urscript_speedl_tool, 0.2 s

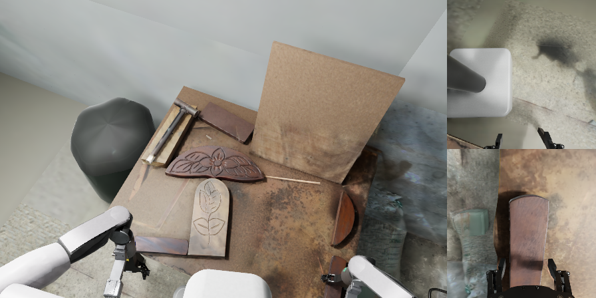R 434 1266 151, 0 100 1, -95 -1 33, 70. L -275 1180 163, -2 93 -37, -100 0 6, 70. Camera 1292, 2 88 48, 100 -2 0

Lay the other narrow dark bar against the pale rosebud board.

speedl(in_tool([0.002, -0.002, 0.017, 0.00, 0.00, 0.00]), a=5) # right
rq_move(12) # right
speedl(in_tool([0.000, 0.000, 0.000, 0.00, 0.00, 0.00]), a=5) # left
rq_move(0) # left
